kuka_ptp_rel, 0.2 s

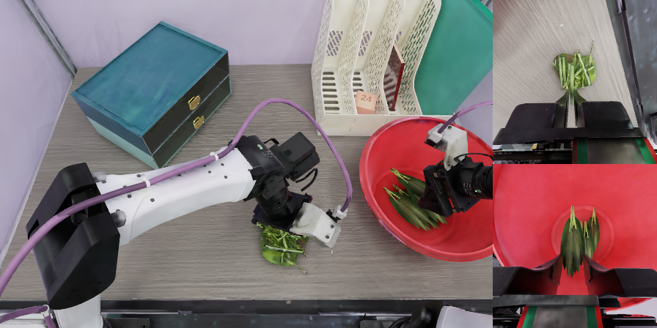R joints -26 79 53 -48 -29 -56, 265 -371 103, 43 33 -84, 57 -82 -3, 43. L joints -55 114 89 -52 20 62, 211 -51 80, -17 -37 -91, -87 49 -3, 7. Camera -7 4 707, 50 2 -86, 1 -100 -2

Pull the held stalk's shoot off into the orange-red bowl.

R: PTP_REL {A1 0.10, A2 0.52, A3 -1.46, A4 2.05, A5 0.20, A6 0.09}
R: GRIP(36.3)
L: PTP_REL {A1 -0.10, A2 -0.12, A3 -1.21, A4 1.57, A5 -0.07, A6 -0.14}
L: GRIP(1.3)
